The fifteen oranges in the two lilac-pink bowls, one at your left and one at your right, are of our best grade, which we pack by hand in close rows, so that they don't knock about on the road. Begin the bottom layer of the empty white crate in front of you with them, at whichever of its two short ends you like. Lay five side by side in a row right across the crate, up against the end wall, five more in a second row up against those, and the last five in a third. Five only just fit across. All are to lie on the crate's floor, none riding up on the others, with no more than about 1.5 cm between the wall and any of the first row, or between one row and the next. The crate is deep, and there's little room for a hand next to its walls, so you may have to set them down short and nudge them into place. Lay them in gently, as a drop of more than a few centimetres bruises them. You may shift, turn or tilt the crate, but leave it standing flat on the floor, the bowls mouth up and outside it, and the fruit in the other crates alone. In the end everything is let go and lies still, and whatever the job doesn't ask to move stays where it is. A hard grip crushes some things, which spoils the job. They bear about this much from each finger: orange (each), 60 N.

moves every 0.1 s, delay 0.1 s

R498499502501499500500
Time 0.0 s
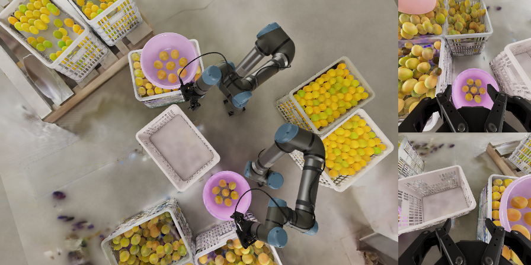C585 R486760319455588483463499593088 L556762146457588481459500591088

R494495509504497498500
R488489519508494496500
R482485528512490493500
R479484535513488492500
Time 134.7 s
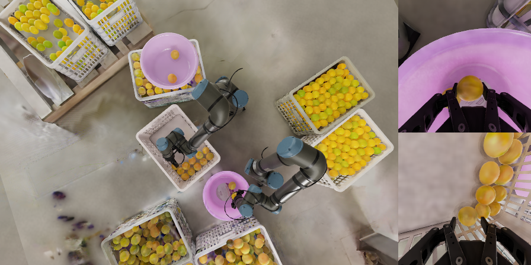C585 R460852220517586451565453440066 L577853161501600500453500412060

hold
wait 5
R497495504501502499500
R488479515502507499500
R476455533504516498500
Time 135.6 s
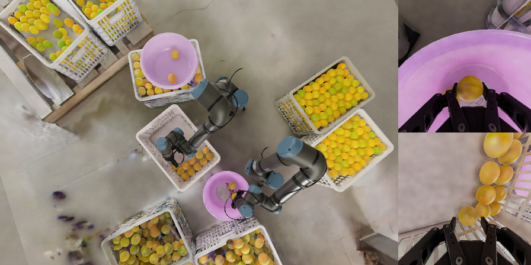C585 R459851221517586452563453439066 L577853160501600500453500412060

R466430554505524498500
R464411574506532497500
R468397594506538496500
R479388611506543496500
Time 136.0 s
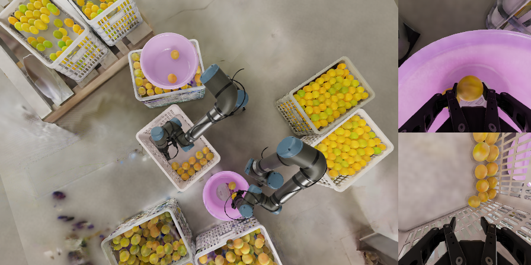C585 R448826241505589454540456420066 L577853160501600500453500412060

R490425576504528497500
R501425583504529498500
R514420597504534497500
R514428588503531498500
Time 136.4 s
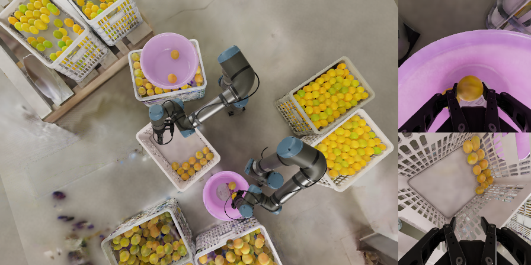C585 R445796273491591460502460408066 L577853160501600500453500412060

R526433586502531498500
R539436591502532498500
R536441582502529499500
R541452573501526500500
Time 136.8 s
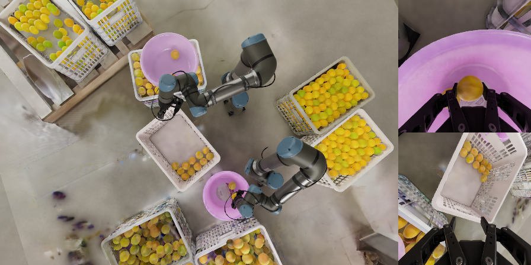C585 R455769308479593470462464415066 L577853160501600500453500412060

R547457570501526500500
R563448585501532500500
R553463562501525500500
R535479538500516500500
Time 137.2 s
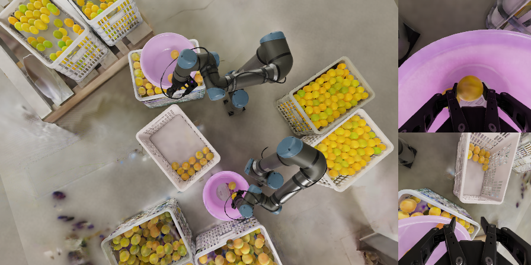C585 R473753334471593480436465431066 L577853160501600500453500412060

R516491517500507500500
R504498504
hold
hold
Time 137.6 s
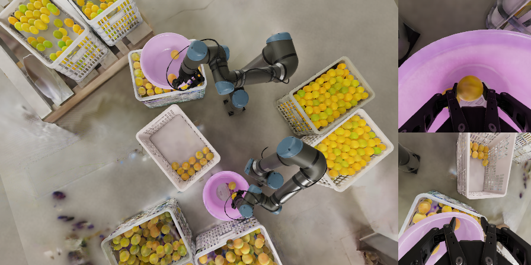C585 R479750341469593483430465438066 L577853160501600500453500412060

hold
R495503507500503499500
R485511527501512495500
R472522556502525489500
R465535586502535484500
R467545607502541482500
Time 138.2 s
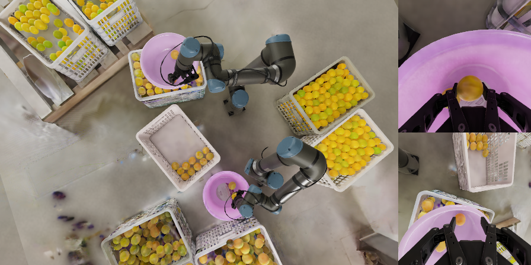C585 R474753349472595488421470447066 L577853160501600500453500412060

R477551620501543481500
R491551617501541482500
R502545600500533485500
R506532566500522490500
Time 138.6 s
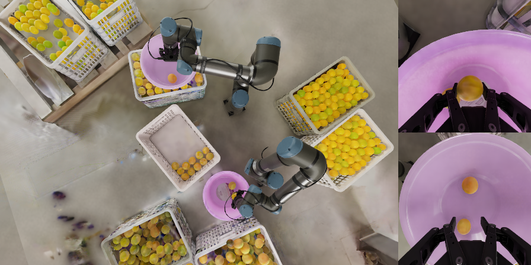C585 R465772393494600499400494500066 L577853160501600500453500412060

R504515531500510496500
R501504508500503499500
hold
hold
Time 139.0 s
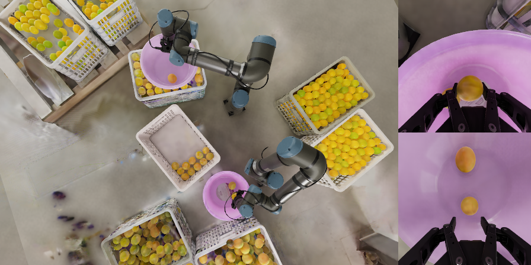C585 R466778405500600500401500514066 L577853160501600500453500412060

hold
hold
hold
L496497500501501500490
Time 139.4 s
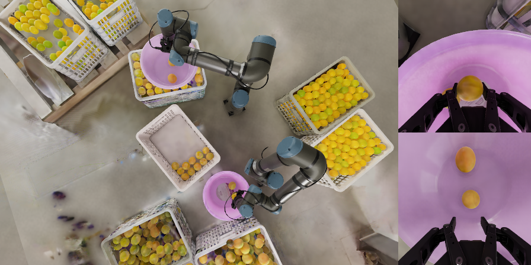C585 R466778406500600500401500514066 L577853160501600500453500412060

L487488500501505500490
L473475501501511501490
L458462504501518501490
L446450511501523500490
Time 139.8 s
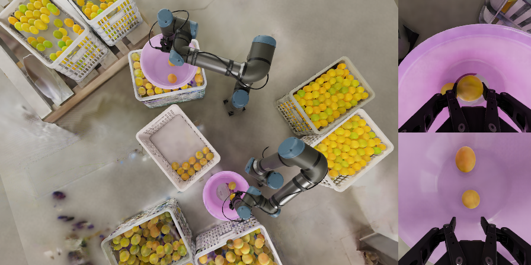C585 R466778406500600500401500514066 L571847160500600501446501416060

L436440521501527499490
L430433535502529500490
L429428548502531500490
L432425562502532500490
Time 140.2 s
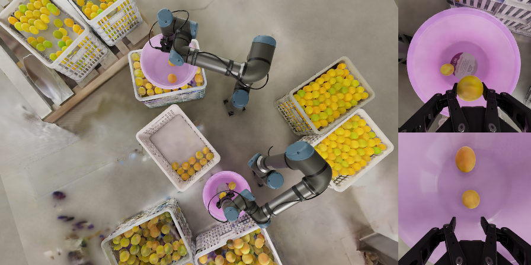C585 R466778406500600500401500514066 L548826168501600502421502438060

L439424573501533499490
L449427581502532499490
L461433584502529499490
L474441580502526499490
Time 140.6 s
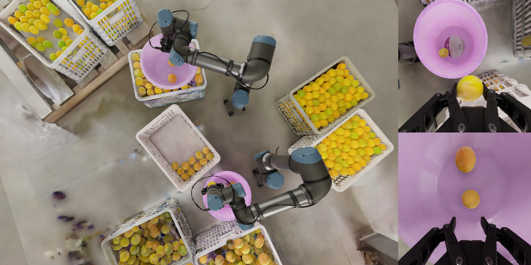C585 R466778406500600500401500514066 L527799194503600504404504474060

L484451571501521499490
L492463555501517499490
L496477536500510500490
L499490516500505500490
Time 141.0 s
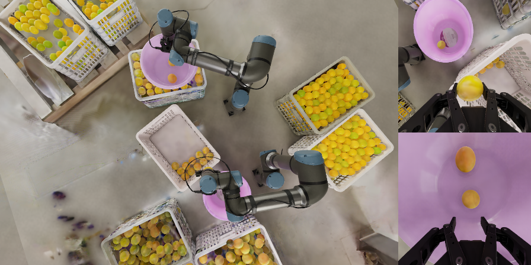C585 R466778406500600500401500514066 L521782218505600504400505499060

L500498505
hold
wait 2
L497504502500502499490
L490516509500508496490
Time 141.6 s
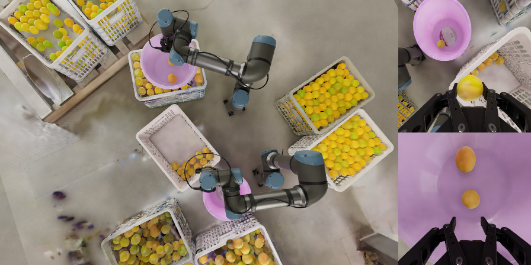C585 R466778406500600500401500514066 L521781220505600504400505502060

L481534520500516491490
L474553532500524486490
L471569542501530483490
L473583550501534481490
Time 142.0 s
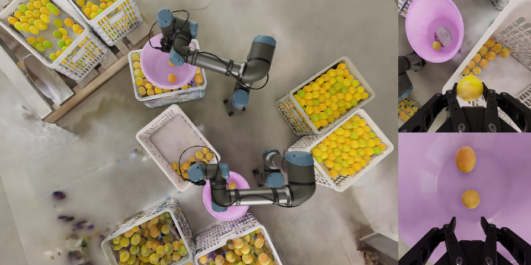C585 R466778406500600500401500514066 L514794228518598502404517523060

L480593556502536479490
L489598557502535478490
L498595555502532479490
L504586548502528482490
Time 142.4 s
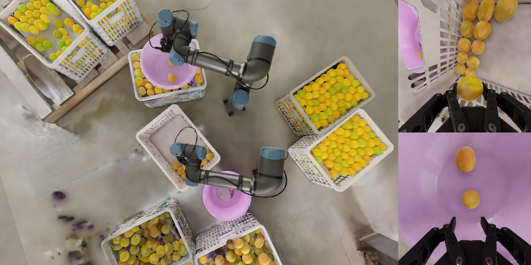C585 R466778406500600500401500514066 L507822245539592493426536557060

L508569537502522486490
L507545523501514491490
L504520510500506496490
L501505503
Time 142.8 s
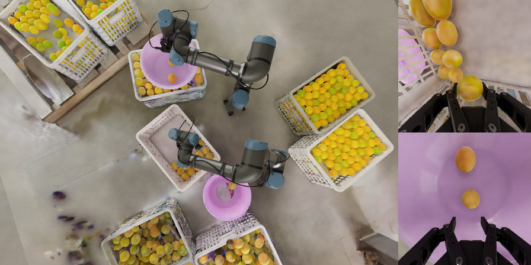C585 R466778406500600500401500514066 L509849259552583481454546576060

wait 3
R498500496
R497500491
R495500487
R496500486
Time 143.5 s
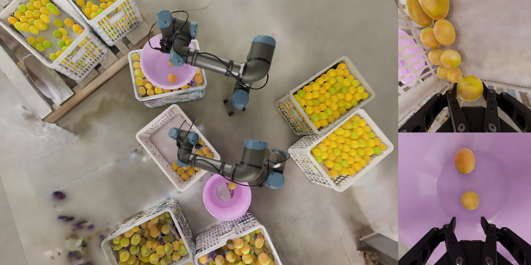C585 R465778404500600500401500514066 L509850260552583481454546576060

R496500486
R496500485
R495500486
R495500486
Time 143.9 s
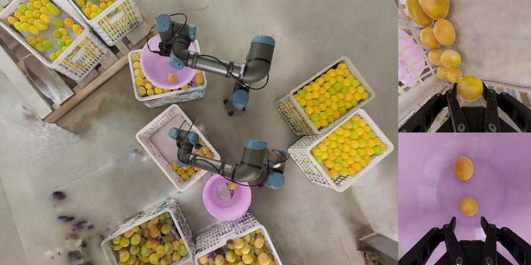C585 R464778399500600500401500514066 L509850260552583481454546576060

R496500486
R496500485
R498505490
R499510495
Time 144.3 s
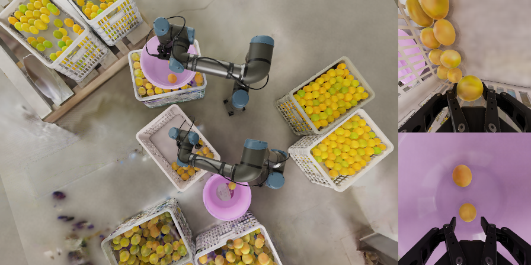C585 R462778395500600500401500514066 L509850260552583481454546576060

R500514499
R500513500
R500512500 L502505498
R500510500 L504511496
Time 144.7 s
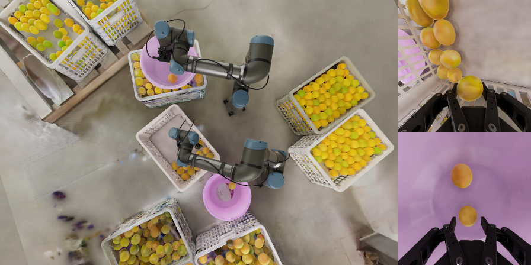C585 R462782394500600500401500514066 L509850260552583481454546576060

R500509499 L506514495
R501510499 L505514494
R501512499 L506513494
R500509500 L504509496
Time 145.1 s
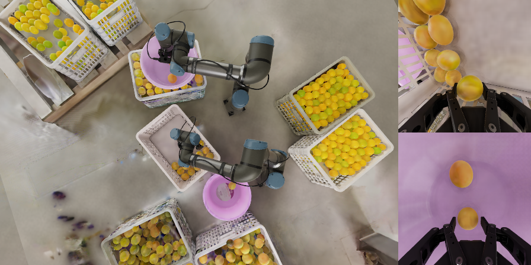C585 R462786394500600500401500514066 L511855258552583480455546576060

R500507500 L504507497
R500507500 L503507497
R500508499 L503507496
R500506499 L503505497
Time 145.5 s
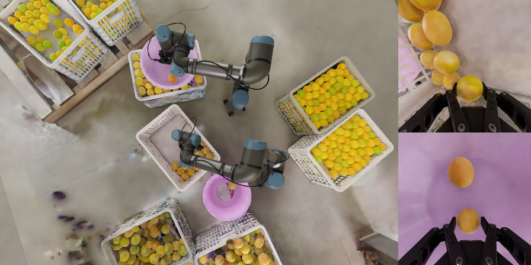C585 R462789394500600500401500514066 L512858257552583480455546576060

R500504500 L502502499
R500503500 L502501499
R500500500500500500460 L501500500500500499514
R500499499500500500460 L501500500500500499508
